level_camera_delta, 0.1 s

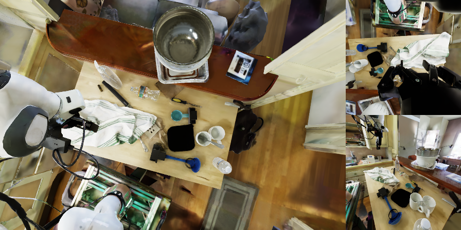R -339 623 23, 4 98 -22, -96 10 28, 69. Camera 989, 0 99 12, 100 0 0

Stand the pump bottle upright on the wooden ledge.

R496515539521492500501
